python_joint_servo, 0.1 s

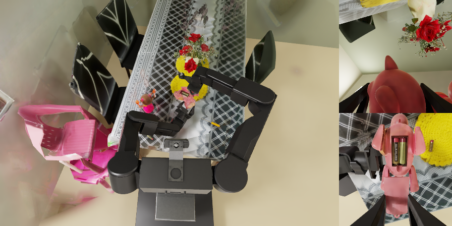R joints -96 29 99 -84 -95 9 77, 503 -95 299, 6 11 -99, 89 -45 1, 27. L joints 58 -7 -113 77 -111 -60 -27, 522 -85 136, 87 -49 7, 43 83 36, 66. Camera -160 4 1281, 47 3 -88, 3 -100 -2
right.servo_j([-1.680, 0.502, 1.728, -1.465, -1.653, 0.151, 1.348])
right.gripper.move(0.027)
left.servo_j([1.012, -0.116, -1.966, 1.347, -1.941, -1.040, -0.466])
left.gripper.move(0.066)

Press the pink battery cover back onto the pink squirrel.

right.servo_j([-1.665, 0.387, 1.734, -1.335, -1.656, 0.145, 1.329])
right.gripper.move(0.023)
left.gripper.move(0.025)
